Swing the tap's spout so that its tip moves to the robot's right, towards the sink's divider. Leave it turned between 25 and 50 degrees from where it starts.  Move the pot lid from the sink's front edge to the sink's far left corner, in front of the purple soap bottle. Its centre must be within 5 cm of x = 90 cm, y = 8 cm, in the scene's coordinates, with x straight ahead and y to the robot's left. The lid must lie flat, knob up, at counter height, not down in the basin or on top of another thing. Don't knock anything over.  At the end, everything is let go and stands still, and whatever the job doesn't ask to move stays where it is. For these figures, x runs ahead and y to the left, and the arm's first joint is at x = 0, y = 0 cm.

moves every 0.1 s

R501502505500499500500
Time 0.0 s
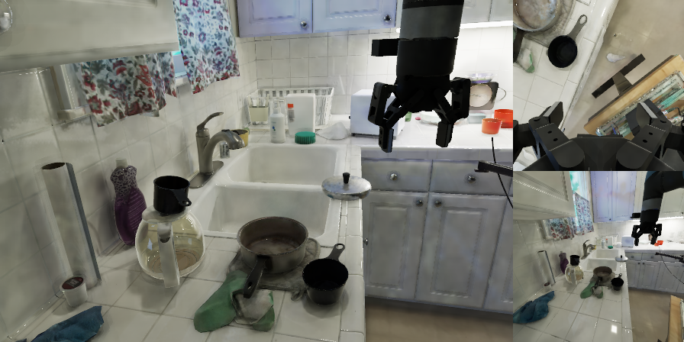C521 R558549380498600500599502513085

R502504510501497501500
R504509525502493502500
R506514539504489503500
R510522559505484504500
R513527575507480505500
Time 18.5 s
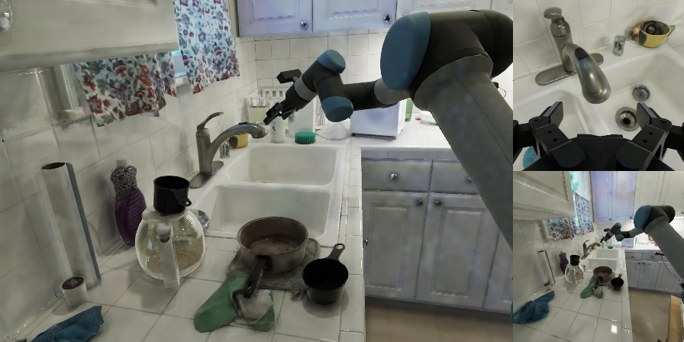C521 R511571540444565551568501573085

R509484487
R504489492
R501492495
R500494497
R499495498
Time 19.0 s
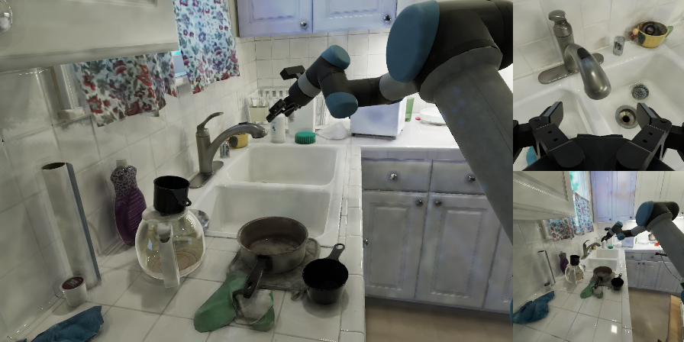C521 R512568538444565551568501573085

R499495498
R499496499
R499498499
hold
hold
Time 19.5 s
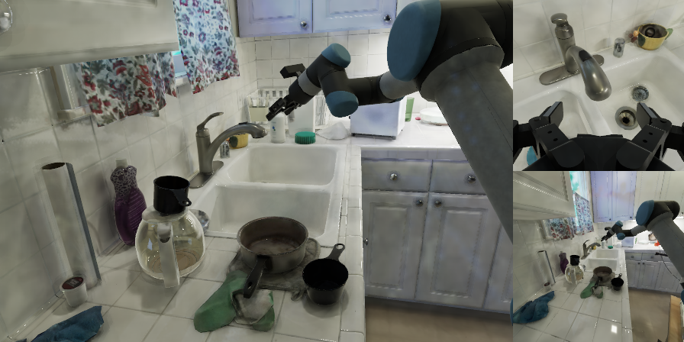C521 R512567537444564552568500573085

hold
hold
hold
hold
hold
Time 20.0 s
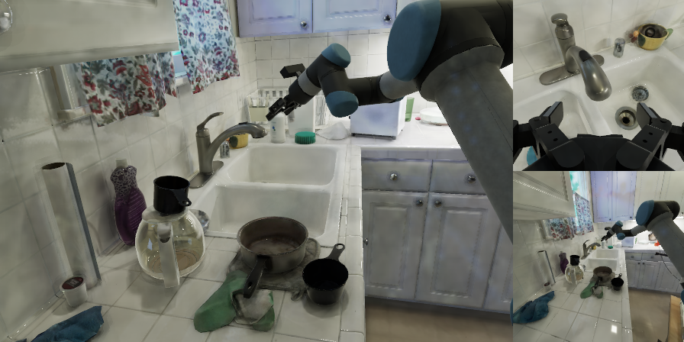C521 R512567537444564552568500573085

hold
hold
hold
hold
hold
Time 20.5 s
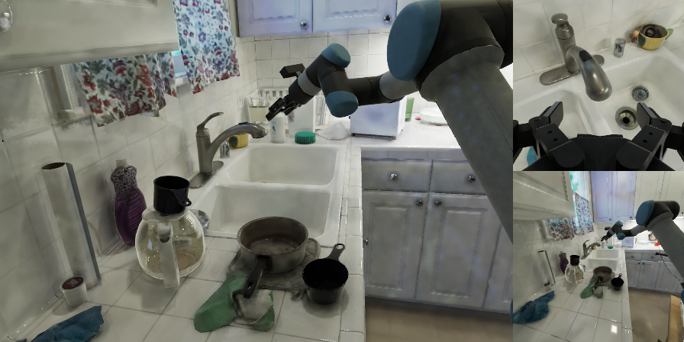C521 R512567537444564552568500574085

done
